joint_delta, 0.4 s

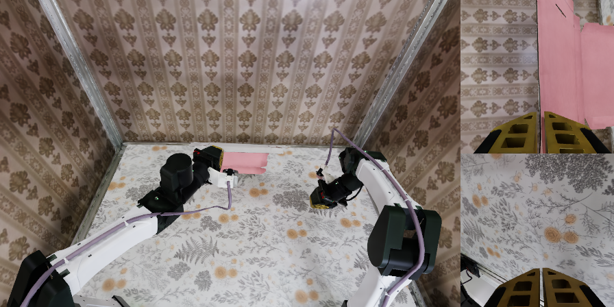R joints -7 108 91 -77 -30 -8, 344 -263 144, -1 50 -87, -1 -87 -50, 0. L joints -35 81 62 14 -4 88, 396 50 340, 86 -51 -10, -10 1 -99, 1. Camera -81 7 856, 67 2 -74, 3 -100 0

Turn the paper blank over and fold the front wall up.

L506527423606505505499
